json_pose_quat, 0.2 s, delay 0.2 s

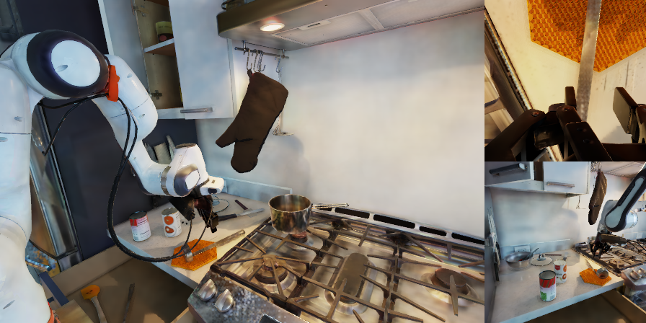R 551 57 105, 23 5 -97, 27 96 11, 37. Camera 0 -563 563, 76 61 -25, 61 -79 -8
{"arm": {"position": [0.551, 0.057, 0.105], "rotation": [0.113, 0.143, 0.982, 0.041], "gripper": 0.037}}

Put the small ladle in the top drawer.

{"arm": {"position": [0.567, 0.064, 0.096], "rotation": [0.111, 0.155, 0.980, 0.046]}}
